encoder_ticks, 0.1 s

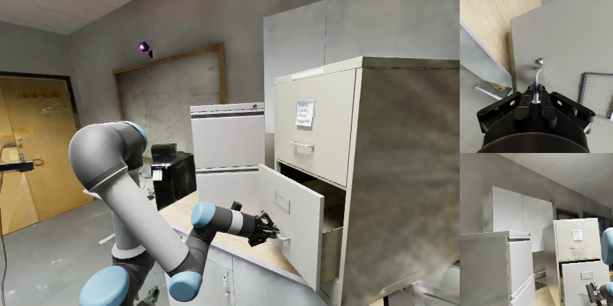R joints -240 -86 145 -209 -71 -101, 427 -314 226, 69 -55 -47, 37 -29 88, 11. Camera -184 -544 678, 81 53 -23, 54 -84 -5
-687,1066,3696,-328,1245,901,11

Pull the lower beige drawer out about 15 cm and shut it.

-673,1093,3665,-325,1234,910,0
